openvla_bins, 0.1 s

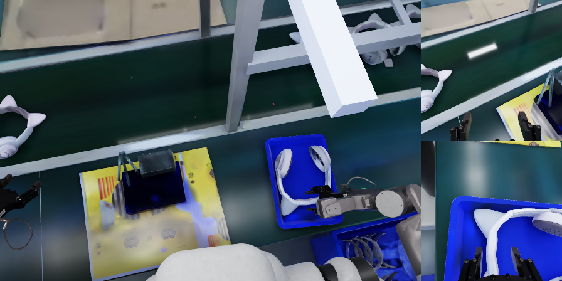R 314 188 981, -56 17 81, -12 -99 12, 43. L -482 108 801, 18 -56 81, 97 22 -7, 70. Camera 1072, 0 -33 -94

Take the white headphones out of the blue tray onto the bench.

128 130 135 128 128 128 151 128 128 128 128 128 128 255
